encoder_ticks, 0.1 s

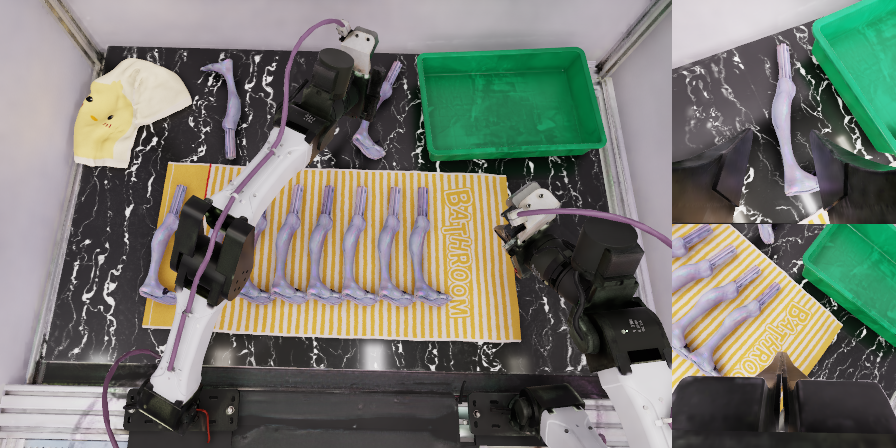R joints 7 53 46 -27 -20 -26, 285 -224 203, 73 44 -52, 60 -78 19, 0. L joints -27 142 122 -8 3 -6, 596 -12 112, 76 -46 -47, -45 -88 13, 59. Camera 63 40 911, 31 0 -95, 1 -100 1
2123,2654,2573,1745,1817,1757,0,1736,3659,3431,1955,2087,1977,59

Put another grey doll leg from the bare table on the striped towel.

2123,2654,2573,1745,1817,1757,0,1732,3687,3454,1955,2079,1984,52
